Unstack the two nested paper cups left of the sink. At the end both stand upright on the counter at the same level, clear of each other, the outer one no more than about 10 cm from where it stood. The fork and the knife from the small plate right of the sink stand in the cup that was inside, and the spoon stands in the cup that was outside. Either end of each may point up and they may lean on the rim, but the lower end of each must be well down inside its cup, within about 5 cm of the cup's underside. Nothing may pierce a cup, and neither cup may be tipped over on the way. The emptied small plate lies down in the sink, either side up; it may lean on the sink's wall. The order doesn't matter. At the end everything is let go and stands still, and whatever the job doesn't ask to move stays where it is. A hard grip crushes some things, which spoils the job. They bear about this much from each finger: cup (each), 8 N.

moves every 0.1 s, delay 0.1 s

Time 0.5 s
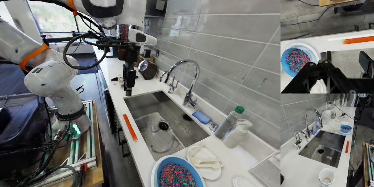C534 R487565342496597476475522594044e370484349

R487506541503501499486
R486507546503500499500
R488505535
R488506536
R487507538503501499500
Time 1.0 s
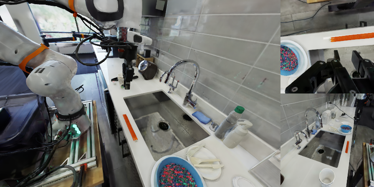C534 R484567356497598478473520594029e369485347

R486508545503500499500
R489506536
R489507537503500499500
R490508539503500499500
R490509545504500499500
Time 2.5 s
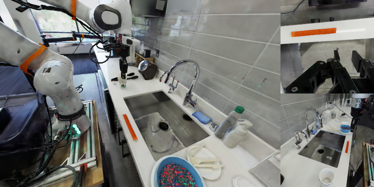C534 R474577397499599485469514594029e375482345

R496509544503501501500
R495510550503500501500
R497508541
R496508543503500501500
R496509546503501501500
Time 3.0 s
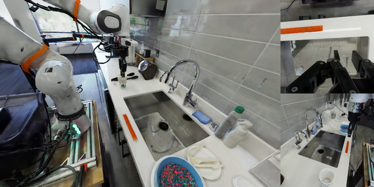C534 R472580410500599487468512594029e380479348

R494510551504500501500
R495508542
R495509544
R495510546503501501500
R493511552503500501500
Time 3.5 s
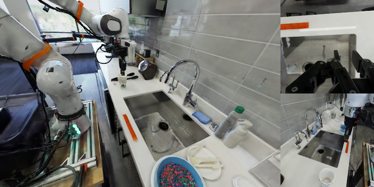C534 R470583424501599490467510594029e387476352

R494510543503500501500
R494510544503500502500
R494511546503501502500
R493512552504501502500
R493510543503501502500
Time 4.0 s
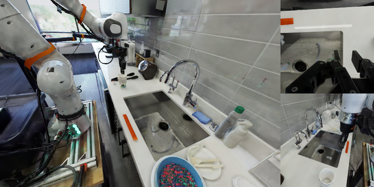C534 R467587438501600492465508593029e395474358

R493511545503500502500
R494511547503500502500
R494512551503500501500
R496509541
R497511542502500501500
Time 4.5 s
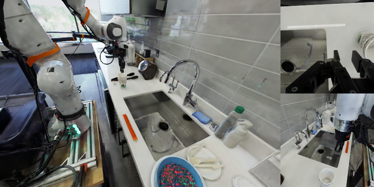C534 R463591453500600495464504593029e404473364

R497511544
R497511543502500500500
R497511543
R497510540502500500500
R498509537
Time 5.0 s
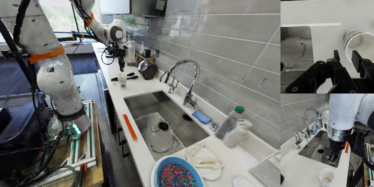C534 R461595466500600497463503593029e414473371

R499506528
R499505525501500500500
R500504522
R500503520
R499503519502500500500
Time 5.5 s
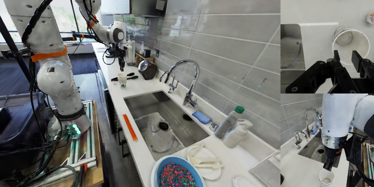C534 R460597473500600498463502593029e420475375

R500502517
R500502516
R500502515
R500502516
R500502513
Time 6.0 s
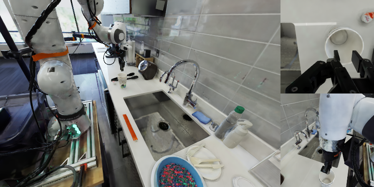C534 R460598476499600499462501593029e423475377

R501501511
R501500508
R502499507
R502499506
R501499506
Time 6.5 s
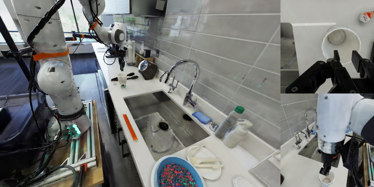C534 R459599478499600499462500593029e425476378

R501499505
R500500504
R500500502
hold
hold
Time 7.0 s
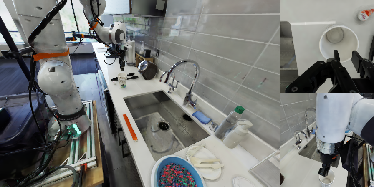C534 R460598479500600500463500593029e426476379

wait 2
R500507498
R499515497
R499523496
R498528494
R498526493
R498523494
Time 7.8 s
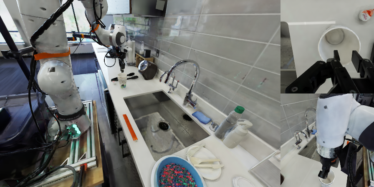C534 R459605479500600500462500593029e429478380

R500518494
R500515495
R501513494
R501510494
R501510494
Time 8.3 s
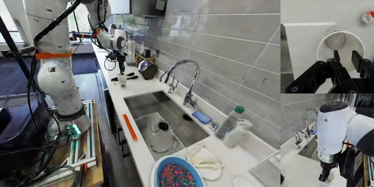C534 R459610479499600500462500593029e432479382

R501510494
R501511494
R500509494
R500506494
R501504494
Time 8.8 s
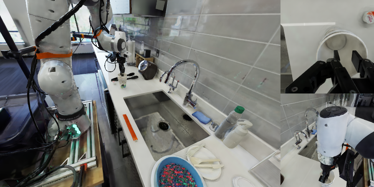C534 R459612479499600500462500593030e433480383

R501502494
R501502494
R501502494
R501502494
R501500495
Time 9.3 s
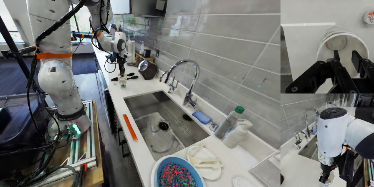C534 R459613479499600500463500593030e434480384

R501499496
R501498498
R501497498
R501497498
R500497498
R500498499
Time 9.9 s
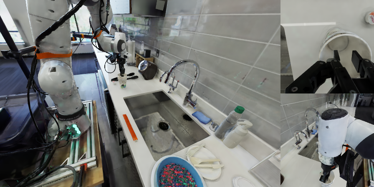C534 R459613478500600500463500593030e433480383

hold
hold
hold
hold
R500501500500500500522
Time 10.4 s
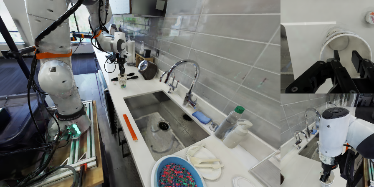C534 R459613478500600500463500593030e433479383

R500500500500500500522
R500500500500500500519
R500500500500500500509
hold
hold
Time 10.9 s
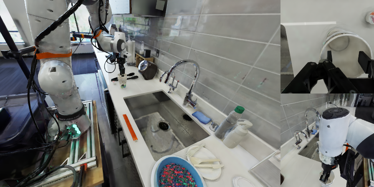C534 R459613478500600500463500593052e433479383

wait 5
R500504500
R500507500
R500510501
R500510502
R499512503
R499514503
R499515503
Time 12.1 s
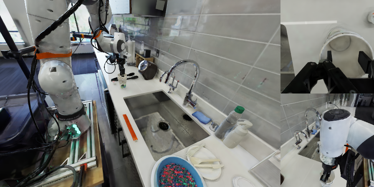C534 R460614477502600499463501593052e433480383

R499513504
R498511503
R498510503
R498510502
R498510502
R498509502
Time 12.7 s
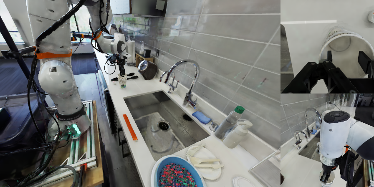C534 R460615477502600500463500593051e433480384

R498508501
R498508501
R498508500
R498507500
R498498500
R498489500
R498472500
R498455500
R499441500
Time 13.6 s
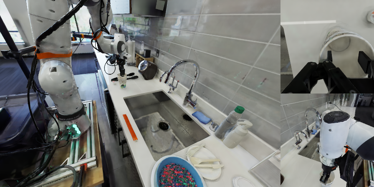C534 R459613478501600500464500593051e432479383

R499434499
R499438497
R498445496
R497457496
R497466496499498502500
